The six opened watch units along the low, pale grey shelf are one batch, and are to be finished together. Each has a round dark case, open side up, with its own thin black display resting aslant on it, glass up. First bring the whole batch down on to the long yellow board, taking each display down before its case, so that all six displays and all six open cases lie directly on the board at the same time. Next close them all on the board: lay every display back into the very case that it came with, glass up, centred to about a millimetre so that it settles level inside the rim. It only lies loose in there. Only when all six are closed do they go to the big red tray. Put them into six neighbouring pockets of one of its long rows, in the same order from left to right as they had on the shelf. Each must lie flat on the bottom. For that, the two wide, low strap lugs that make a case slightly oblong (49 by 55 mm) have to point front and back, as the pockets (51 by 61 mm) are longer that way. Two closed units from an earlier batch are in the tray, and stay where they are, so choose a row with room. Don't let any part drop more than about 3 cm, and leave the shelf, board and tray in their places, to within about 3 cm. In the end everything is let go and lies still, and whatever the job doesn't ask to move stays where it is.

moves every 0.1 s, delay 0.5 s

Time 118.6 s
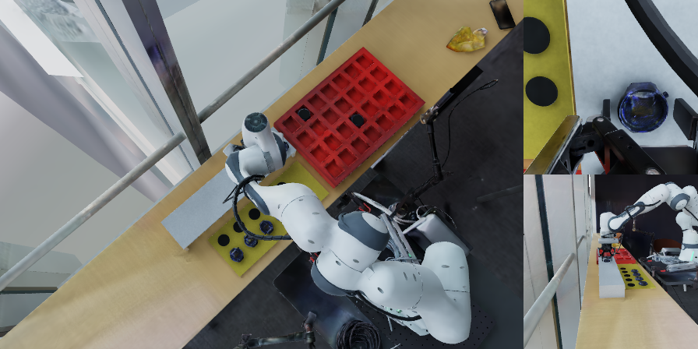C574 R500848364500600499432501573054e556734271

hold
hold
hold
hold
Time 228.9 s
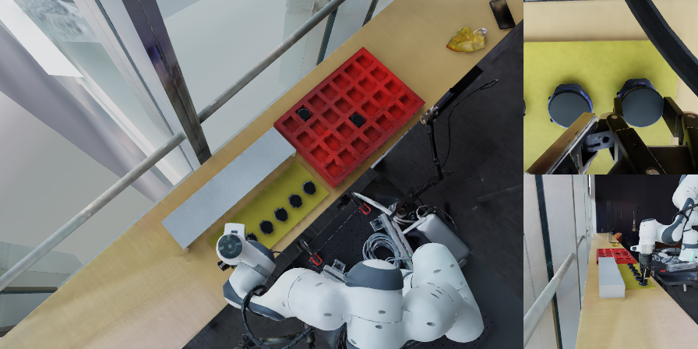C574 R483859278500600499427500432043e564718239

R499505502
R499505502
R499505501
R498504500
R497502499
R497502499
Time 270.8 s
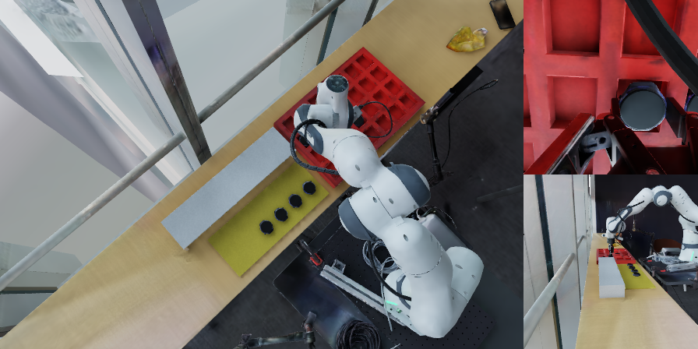C574 R561856402501600500431500427048e577729301

R498501500
hold
hold
hold
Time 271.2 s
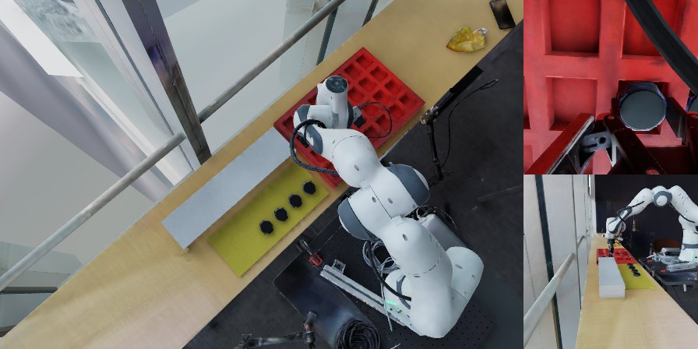C574 R561857402501600500431500427048e577730301

R500500500500500500514
R501500500500500500509
R501500500500500500509
hold
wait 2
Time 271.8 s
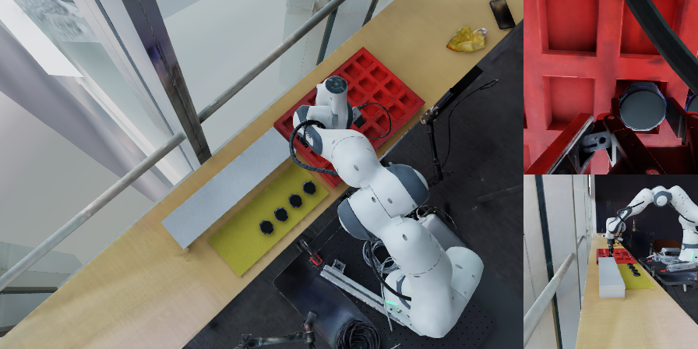C574 R560857402500600500431500427048e576730301

hold
hold
hold
hold
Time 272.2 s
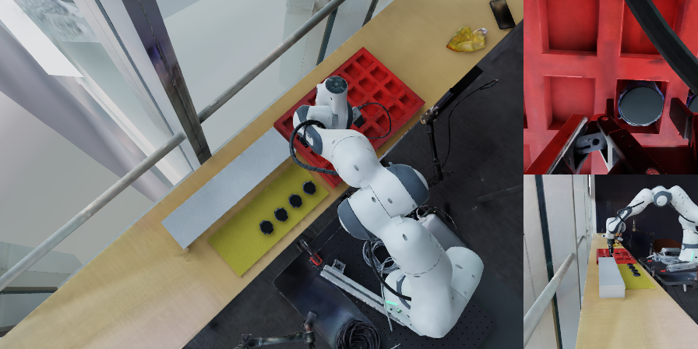C574 R561857402500600500431500428057e576730301

hold
R500497500
R500494500
R500494500500499500467
R500493499500499500467
R501494500500499500470
R501495500500499500480
R501498500500499500489
R501501500
R501502500
R501503500
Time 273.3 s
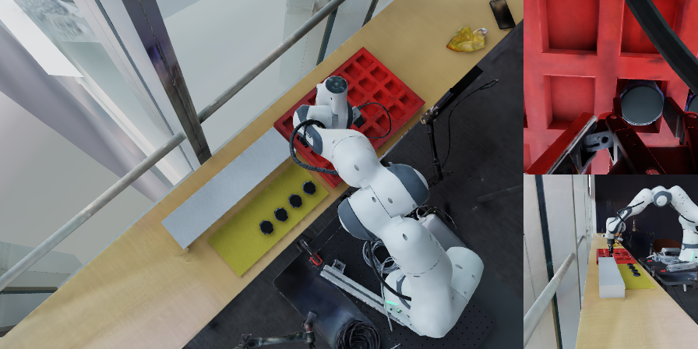C574 R560857402500600500431500428036e577730301

R501503500
R501502500
R501502500
hold
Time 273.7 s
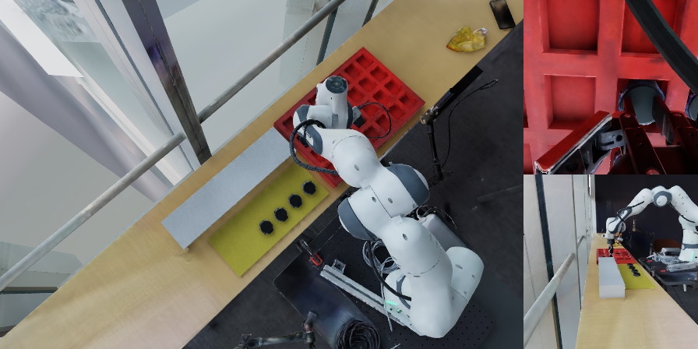C574 R560857402500600500431500428024e577730301

hold
hold
hold
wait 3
R501497500
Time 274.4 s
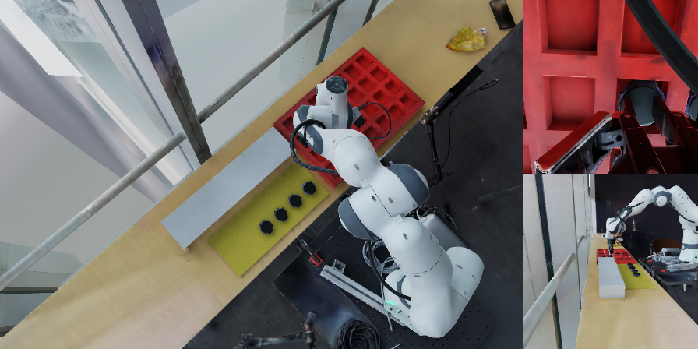C574 R560858402500600500431500427024e577730301

R501493500
R501489500
R501485500
R497478492500501500540
R493470484500501500540
R486467471499501499537
R483468458499501499528
R481471449498502499520
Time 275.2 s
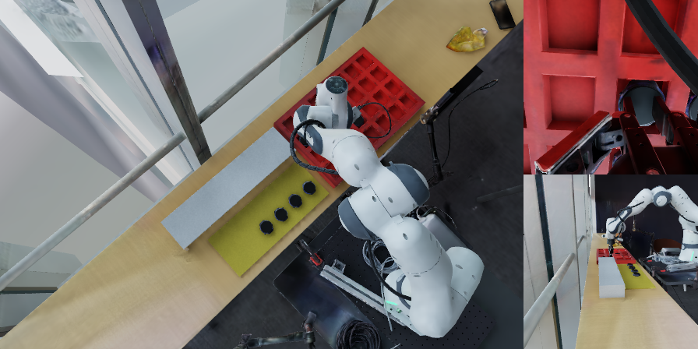C574 R560857402500600500432500427024e577730301

R482474444498503499511
R484476445499504499500
R485478446499505500500
R486480446499505500500
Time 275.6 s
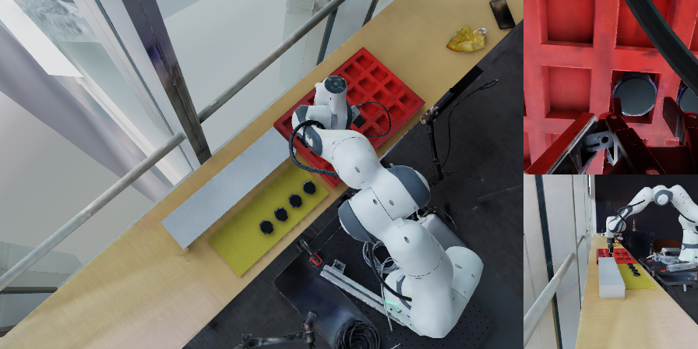C574 R557853400500600501433501426053e576727297

R487481447499505500500
R487484447500504500500
R486486446500504500500
R486487447500504500500
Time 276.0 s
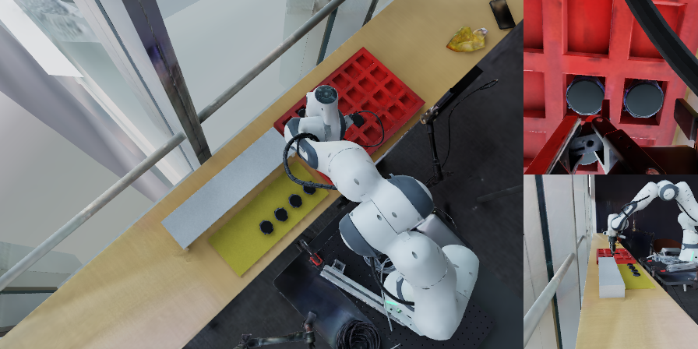C574 R549849387500600500433500426064e575720289

R485489447499505499500
R485491447499505500500
R486492449499505500500
R486495450500504500500
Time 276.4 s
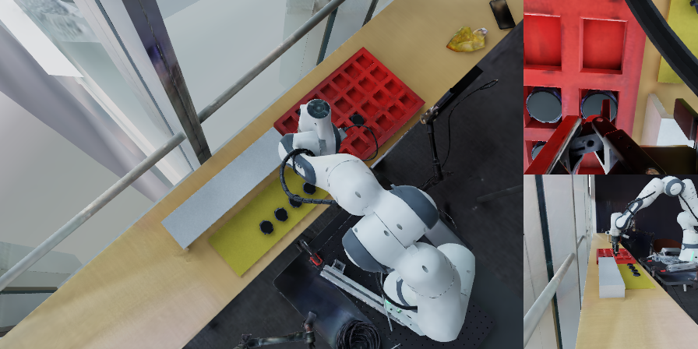C574 R543847374500600500432500427064e575715281

R486496450500504500500
R486497451500504500500
R486498450499504500500
R485499450499505500500
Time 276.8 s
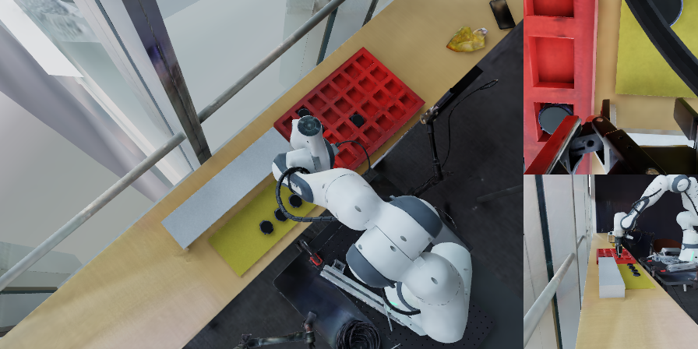C574 R536848360500600500431500428064e575711274

R485500452499505500500
R483500451499505501500
R483501451499504501500
R483501451499504501500
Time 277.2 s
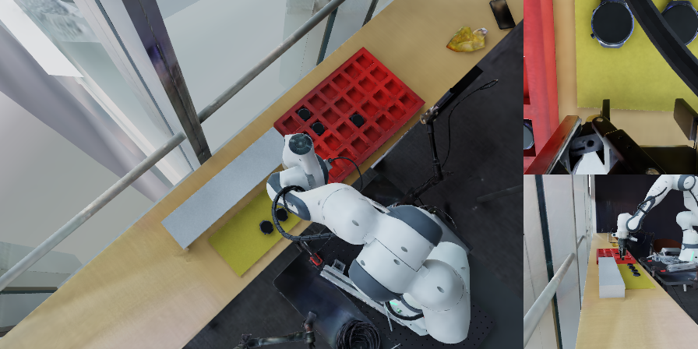C574 R530850348501600501431501428064e574709268

R483501451499505501500
R482501451499505501500
R482501452499505501500
R483502454499505501500
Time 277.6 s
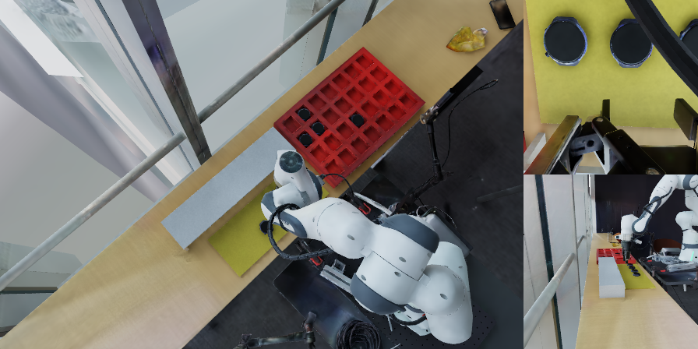C574 R524852335501600501430501429064e573709263

R485503459499505501500
R488503465499505501500
R491503472499505501500
R494503477499505501500
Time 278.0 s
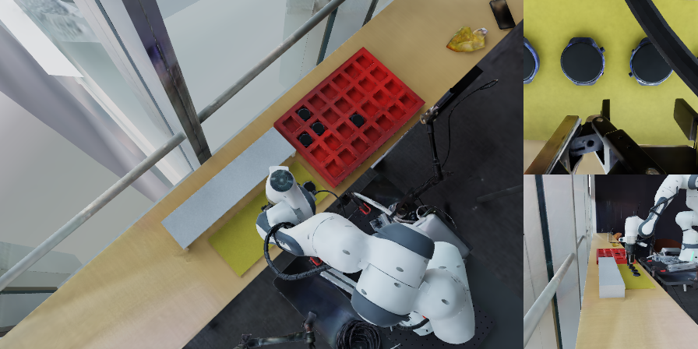C574 R517855322501600501429502429064e572709258

R497502484500504501500
R498503488500504500500
R499504489500504500500
R498505490500504500500
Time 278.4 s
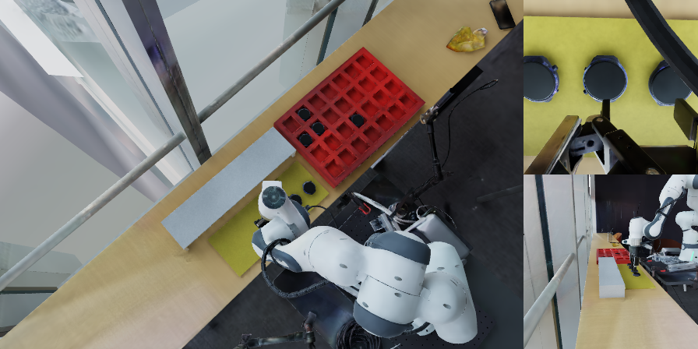C574 R512857311501600500429501430064e571709254

R498506490500504500500
R497507490500504500500
R496507490499504500500
R496505491499504500500
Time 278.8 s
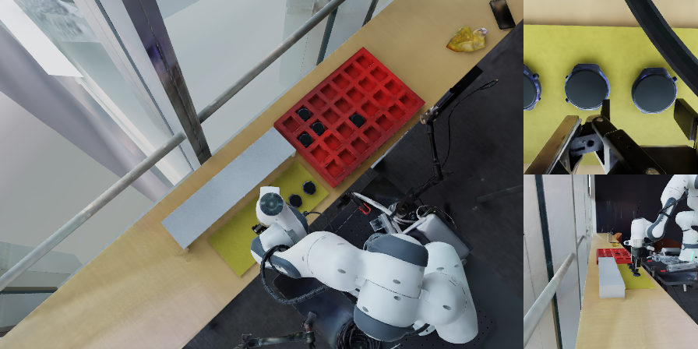C574 R511858308500600500429501430064e571710252

R496502494500504500500
R496500496500504501500
R497498497500504501500
R497498497500504501500
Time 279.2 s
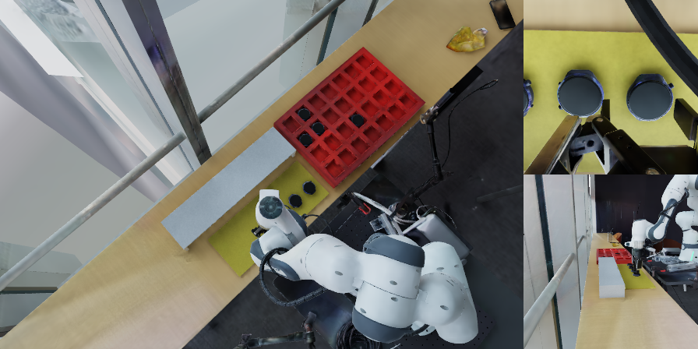C574 R511860306501600500429501430064e570711252

R498498496499504500500
R498498496499504500500
R498498497
R499498498
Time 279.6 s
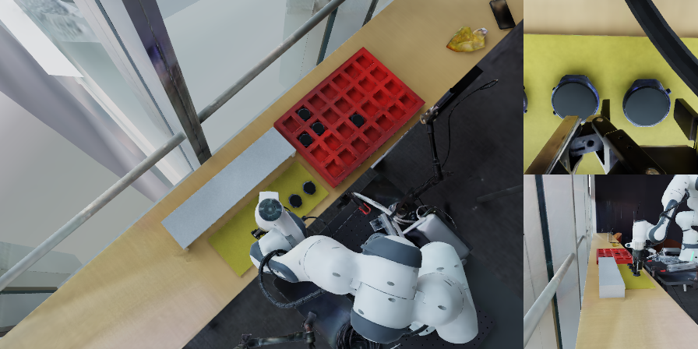C574 R510861305500600501429501430064e569711251

hold
hold
R502499500
R502499500
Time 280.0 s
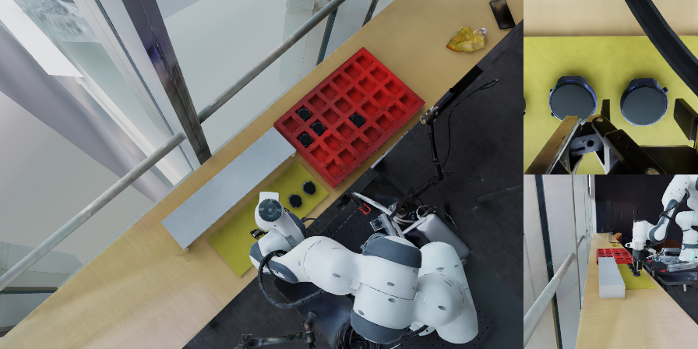C574 R510861305500600500427500432064e569711251

hold
hold
hold
hold
